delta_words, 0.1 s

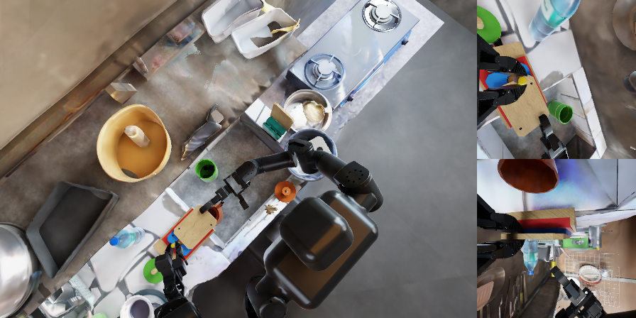R -167 1290 1, -78 0 -62, 0 -100 0, 10. L -266 1167 -145, -20 77 61, 95 0 31, 16. Camera 1472, 0 98 19, 100 0 0

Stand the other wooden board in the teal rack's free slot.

R right 0 tipaway 0 close 10 L right 0 close 16
